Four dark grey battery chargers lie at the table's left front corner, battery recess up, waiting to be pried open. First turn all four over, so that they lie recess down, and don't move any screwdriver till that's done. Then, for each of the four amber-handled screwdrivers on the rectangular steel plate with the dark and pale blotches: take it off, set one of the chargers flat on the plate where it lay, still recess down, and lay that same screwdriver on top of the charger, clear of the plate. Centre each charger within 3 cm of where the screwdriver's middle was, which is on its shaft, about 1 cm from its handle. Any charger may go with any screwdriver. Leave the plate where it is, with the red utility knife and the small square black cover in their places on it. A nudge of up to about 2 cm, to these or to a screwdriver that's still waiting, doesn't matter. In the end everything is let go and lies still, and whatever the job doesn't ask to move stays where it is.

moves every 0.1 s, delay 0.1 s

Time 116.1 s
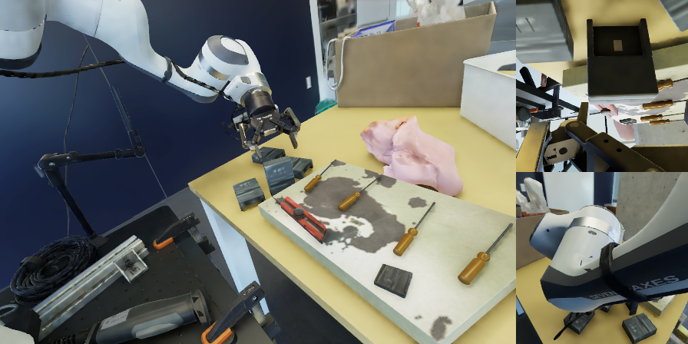C530 R500572388516571431598498521087e411471359

R484491489527499509500
R482497489528499509500
R481500490528499509500
R481500491529499509500
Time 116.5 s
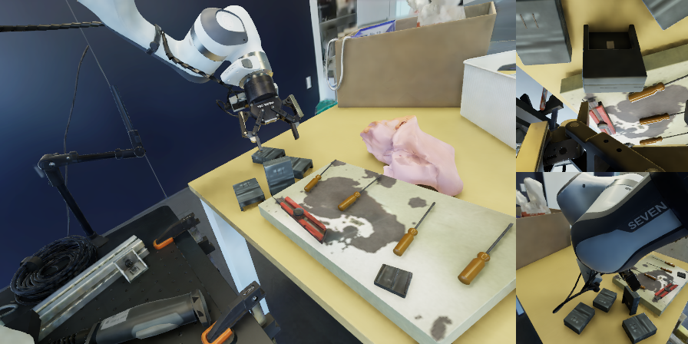C530 R500570387512587452598498521087e411455351

R480499493530499509500
R480497495530499509500
R480495496530499509500
R480494497530499509500
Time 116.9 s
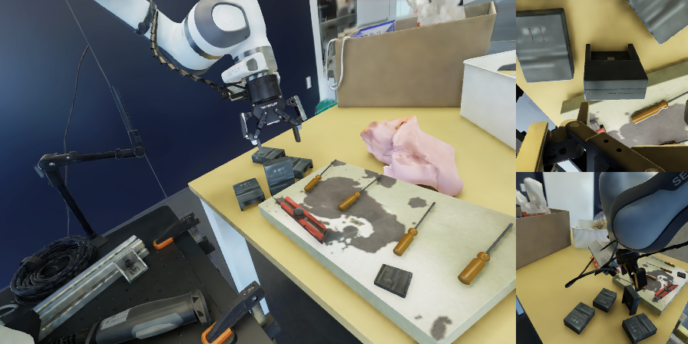C530 R500571386506598479598498520087e413444342

R481493498530498508500
R483493497529498507500
R484493497529498506500
R485492497528498506500
